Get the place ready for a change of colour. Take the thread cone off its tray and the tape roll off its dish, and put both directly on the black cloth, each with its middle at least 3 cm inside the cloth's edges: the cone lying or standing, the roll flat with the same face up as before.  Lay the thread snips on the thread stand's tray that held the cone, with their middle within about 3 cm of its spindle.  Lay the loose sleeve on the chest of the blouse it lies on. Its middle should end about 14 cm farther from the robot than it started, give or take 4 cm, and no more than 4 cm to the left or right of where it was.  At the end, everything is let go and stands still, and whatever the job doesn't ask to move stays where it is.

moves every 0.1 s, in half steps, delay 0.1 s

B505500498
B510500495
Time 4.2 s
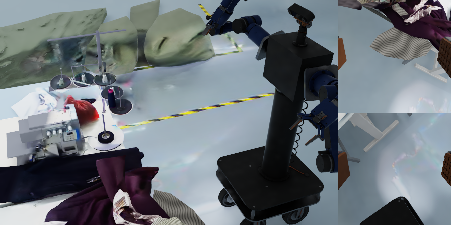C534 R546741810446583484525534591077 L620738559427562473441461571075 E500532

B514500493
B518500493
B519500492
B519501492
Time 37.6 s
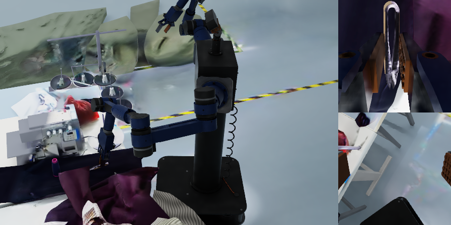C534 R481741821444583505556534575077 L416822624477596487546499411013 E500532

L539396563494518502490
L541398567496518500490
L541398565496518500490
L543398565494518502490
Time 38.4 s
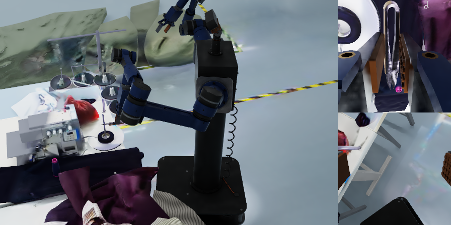C534 R481741821444583505556534575077 L435778651473595485521490403013 E500532

L527450574498512502490
L519480574498508500490
L513504578
L511518572
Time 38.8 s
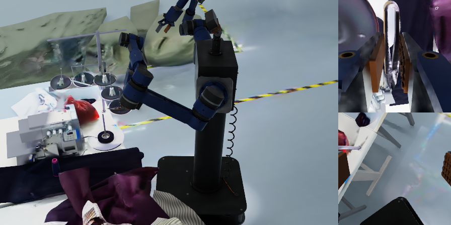C534 R481741821444583505556534575076 L440772667472595485516489402013 E500532

L509526564
L503528544
L500528526
L498526514
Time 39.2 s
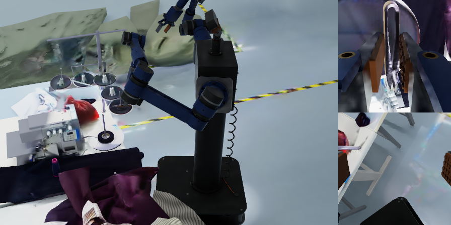C534 R481741821444583505556534575076 L440777677472595485515489402013 E500532

L498524506
L498512502
hold
hold
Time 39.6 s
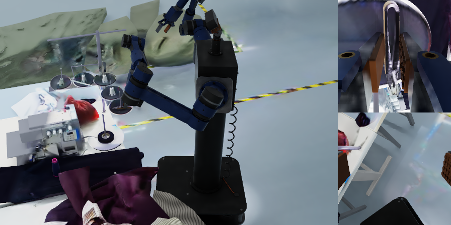C534 R481741821444583505556534575076 L440780678472595485515489402013 E500532

hold
L500500500500500500515
L500500500500500500515
L500502500500500500512
hold
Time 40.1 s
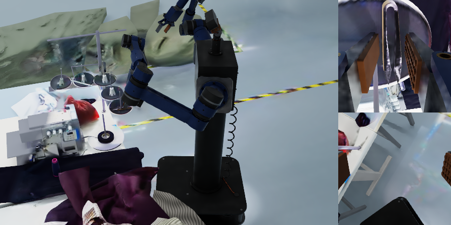C534 R481741821444583505556534575076 L440780678472595485515489402024 E500532

hold
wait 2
L504488500
L510474502
L510460498502502502500
